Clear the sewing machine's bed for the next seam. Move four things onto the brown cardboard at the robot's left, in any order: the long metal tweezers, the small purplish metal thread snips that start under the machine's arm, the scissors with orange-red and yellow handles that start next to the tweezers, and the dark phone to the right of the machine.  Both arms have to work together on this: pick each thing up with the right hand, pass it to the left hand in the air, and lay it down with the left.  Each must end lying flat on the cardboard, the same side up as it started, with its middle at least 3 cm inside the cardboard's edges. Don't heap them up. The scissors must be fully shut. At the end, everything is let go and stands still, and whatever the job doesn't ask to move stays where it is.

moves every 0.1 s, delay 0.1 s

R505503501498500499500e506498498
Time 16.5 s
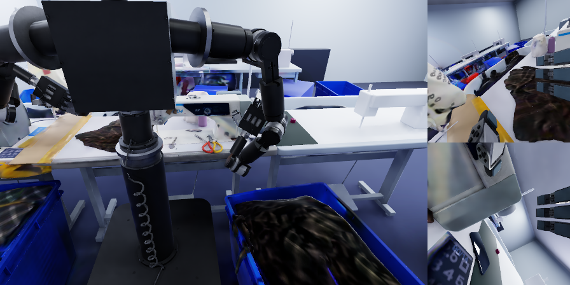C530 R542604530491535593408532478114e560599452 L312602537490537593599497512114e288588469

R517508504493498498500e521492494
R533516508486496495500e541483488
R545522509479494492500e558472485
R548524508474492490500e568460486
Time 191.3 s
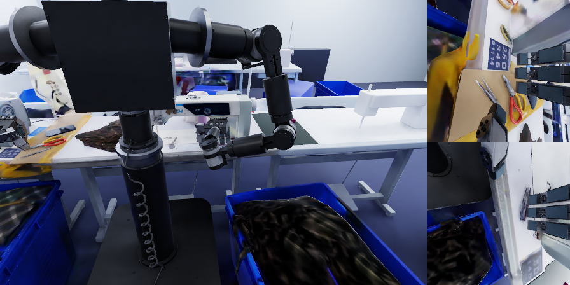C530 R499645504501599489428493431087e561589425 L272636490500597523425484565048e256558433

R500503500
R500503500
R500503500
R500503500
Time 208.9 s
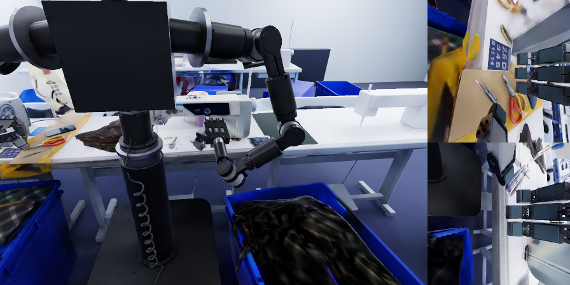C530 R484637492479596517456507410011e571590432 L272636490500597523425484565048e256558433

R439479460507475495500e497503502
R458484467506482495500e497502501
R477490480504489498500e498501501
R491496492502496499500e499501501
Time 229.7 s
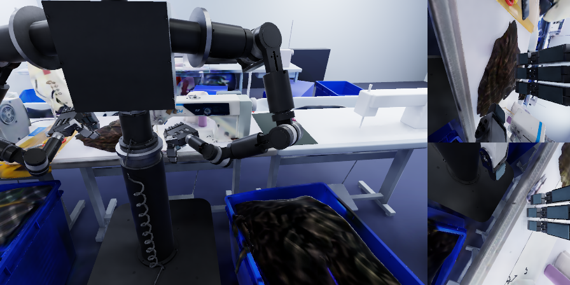C530 R456647484508600497494498400086e556582414 L361621495540585536447489584048e283586427

R488494501496501498500
R487495500496501499500
R490496500497501499500
R490497501498501499500
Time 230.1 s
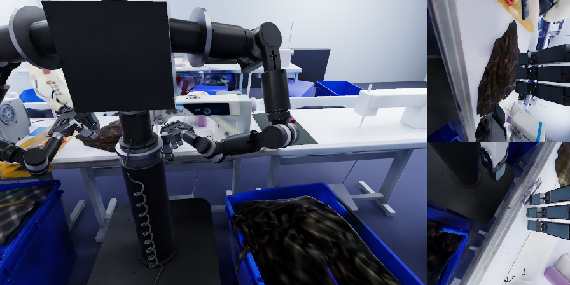C530 R451644484510599492492493401086e549580410 L361621495540585536447489584048e283586427

R490498501498502500500
R491498501
R491499501499501499500
R492499501
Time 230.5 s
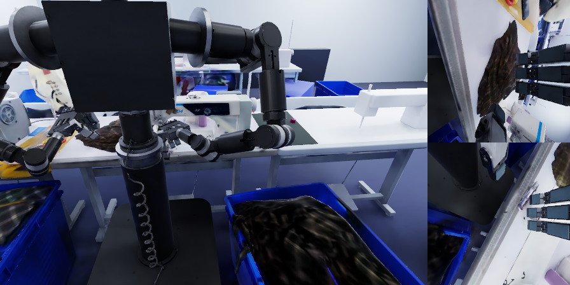C530 R448643485511599489490490401086e544579408 L361621495540585536447489584048e283586427

R493498501498500500500
R494499501
R494500500499501500500
R495499501
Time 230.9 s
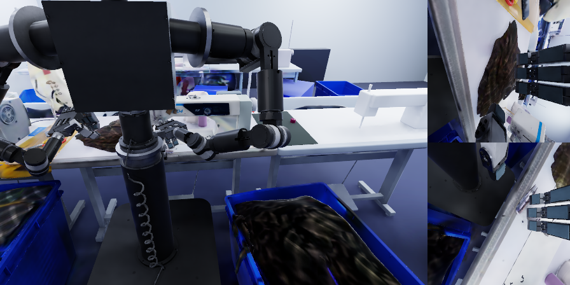C530 R445643485512599487490488401086e540579407 L361621495540585536447489584048e283586427

R496499500
R496499501499500499500
R496499501
R497499500
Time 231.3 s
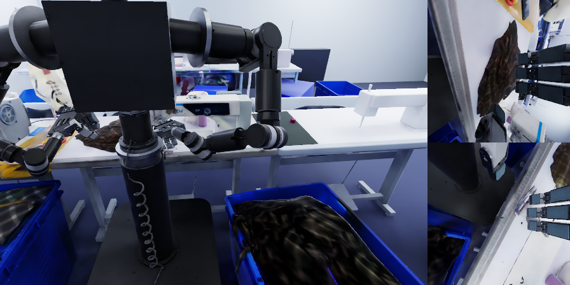C530 R443643485512598486489487401086e537578407 L361621495540585536447489584048e283586427

R497500500
R497500500
R498499501500501500500
R498499500
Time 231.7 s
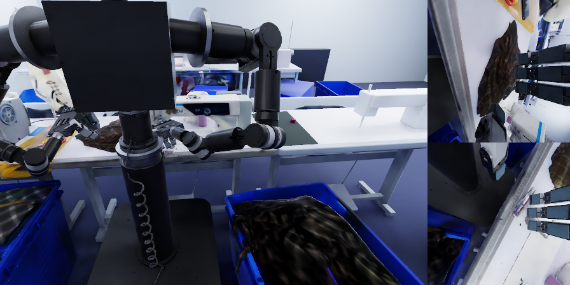C530 R442643485512598486489487401086e536578406 L361621495540585536447489584048e283586427

R497499500
R497500500
R498500501499500500500
R498499500
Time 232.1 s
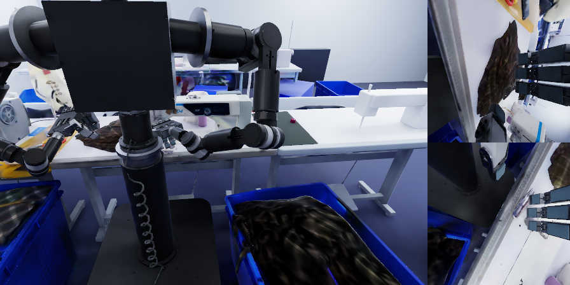C530 R441643485512598485488487402086e534578406 L361621495540585536447489584048e283586427

R497499500
R497500500
R498500500500501499500
R499499500
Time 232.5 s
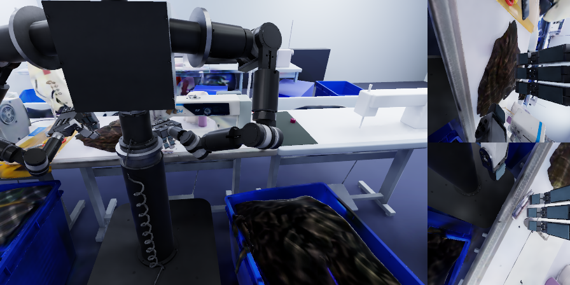C530 R440643485513598485488486402086e533578406 L361621495540585536447489584048e283586427

Re503505504
Re505506505
hold
hold
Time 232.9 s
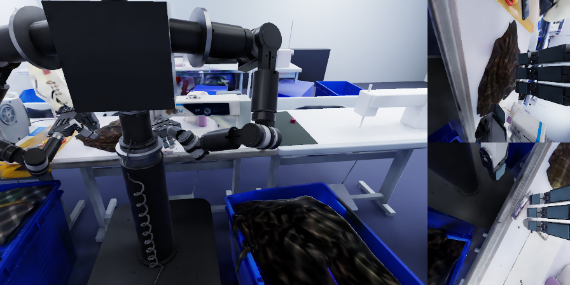C530 R439642485513598485488486402086e533578407 L361621495540585536447489584048e283586427

hold
hold
hold
hold
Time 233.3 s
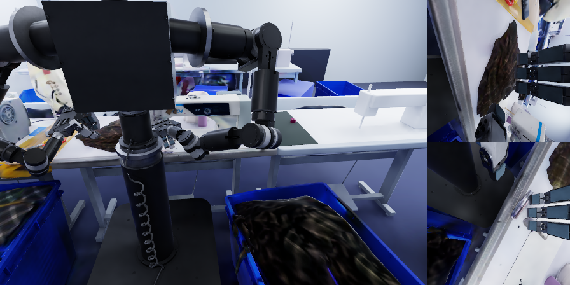C530 R440642485513598485487486402086e533578407 L361621495540585536447489584048e283586427

hold
R500501501
R501501501
R502501501
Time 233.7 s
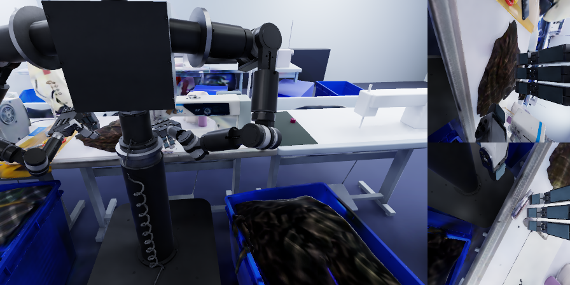C530 R440643485513598485487486402086e533578407 L361621495540585536447489584048e283586427

R502502501
R502502501
R502501500
R501501500
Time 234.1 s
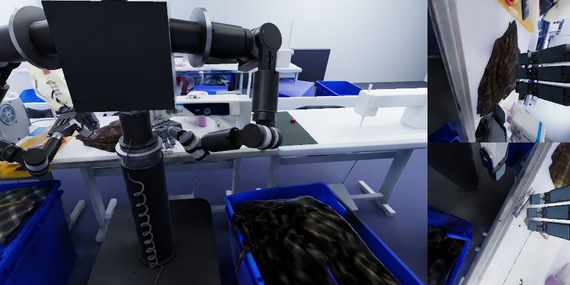C530 R441643485514598485487487402086e534579407 L361621495540585536447489584048e283586427

R500502500
R500503500
R500503501
R500502500
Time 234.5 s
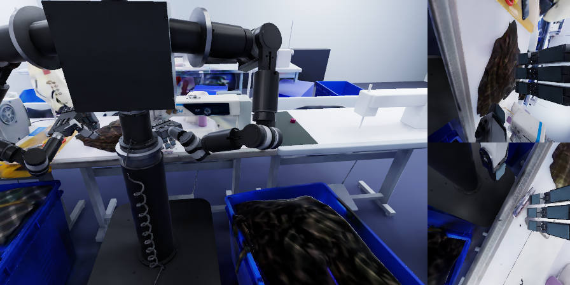C530 R441644486514598485487487402086e534579408 L361621495540585536447489584048e283586427

Re504505504
R500502500e504505505
R500503500
R500502500
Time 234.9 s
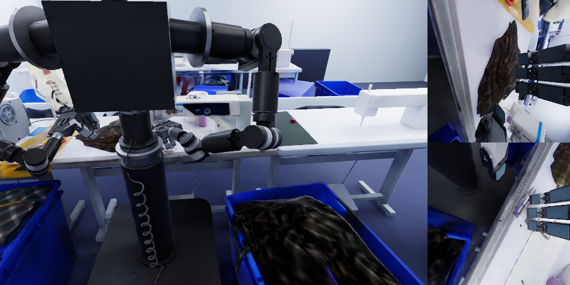C530 R441644486513598485487487402086e535581409 L361621495540585536447489584048e283586427

R500503500
R500503501
hold
hold
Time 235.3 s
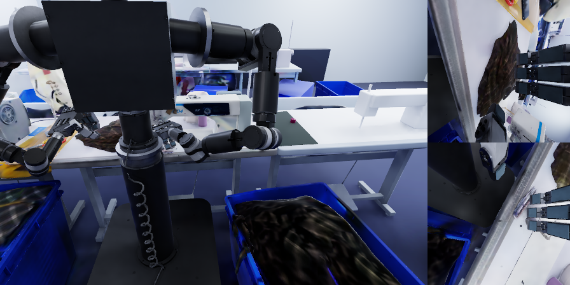C530 R441645486513598485487487402086e535581409 L361621495540585536447489584048e283586427

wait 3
R504501500500501500500
R508500500500503500500
R512500500500505500500
R514500500500506500500
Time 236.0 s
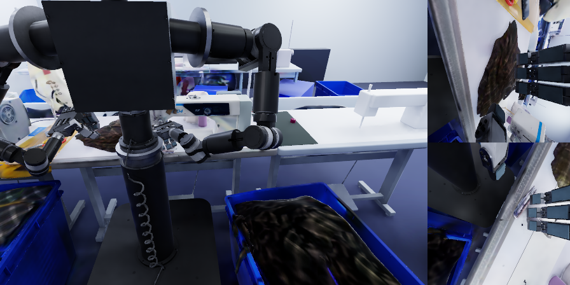C530 R442645486512598485485487402086e536581409 L361621495540585536447489584048e283586427

R515500500500507500500
R509500500500504500500
R509500499500505500500
R512500500500507500500
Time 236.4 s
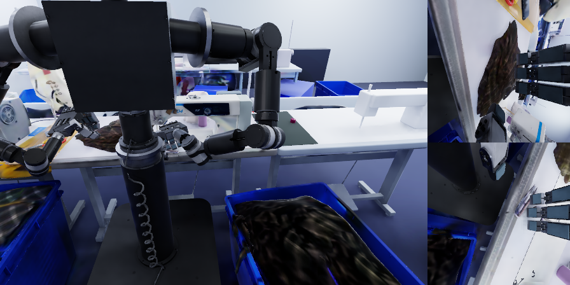C530 R448645486511598484477487404086e536578407 L361621495540585536447489584048e283586427

R514500500500508500500
R514500500500508500500
R509500500500505500500e502501500
R509500501500505500500e502502501
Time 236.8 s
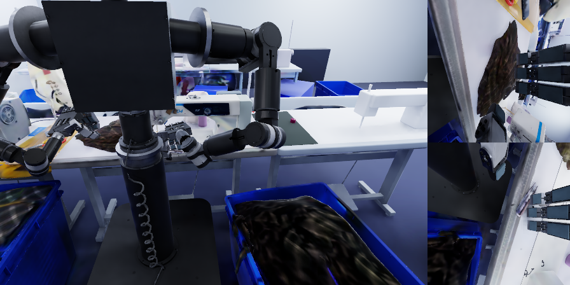C530 R453645486509598483466487407086e536576404 L361621495540585536447489584048e283586427

R512500502500507500500
R514500503500508500500
R514500502500508500500
R511499501500506500500
